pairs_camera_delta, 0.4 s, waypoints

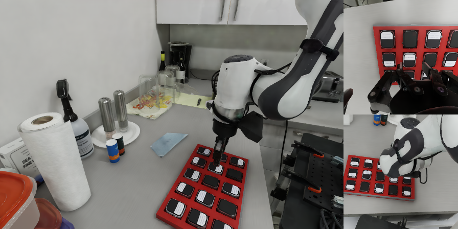R 164 154 586, -2 88 48, -45 42 -79, 55. Camera 483, 2 -88 -48

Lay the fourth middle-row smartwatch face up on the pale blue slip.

position x=-1 y=+36 z=+23 rotation rx=+0.0 ry=+0.0 rz=+0.0 grip=+1
